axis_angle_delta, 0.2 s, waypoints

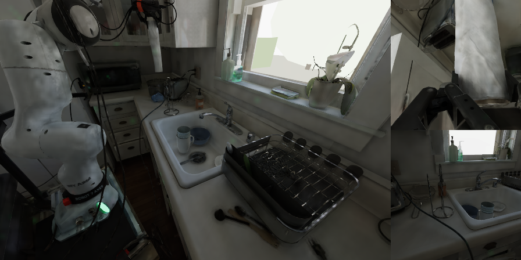R 608 412 577, 42 48 -77, -76 64 -1, 56. Camera 64 -526 501, 58 61 -54, 72 -69 0

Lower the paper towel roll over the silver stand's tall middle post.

position: 3.0 -1.6 0.1; rotation: 0.46 -0.46 0.76 1.6; gripper: 5.6
